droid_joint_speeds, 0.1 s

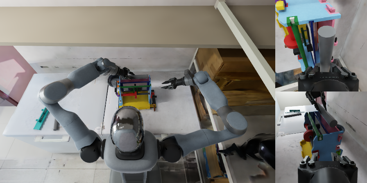R joints -106 -20 74 89 73 -11 -64, 501 -229 264, 21 78 -58, 97 -26 1, 39. L joints 98 61 -66 -90 90 -3 -41, 560 -4 305, 26 -69 -68, 95 6 31, 29. Camera -174 -43 1177, 56 1 -83, 1 -100 -1

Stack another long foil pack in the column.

[0.01, 0.12, -0.05, 0.03, -0.07, 0.02, -0.01, 0.62, 0.01, 0.01, -0.01, -0.01, 0.00, -0.01, 0.02, 0.79]
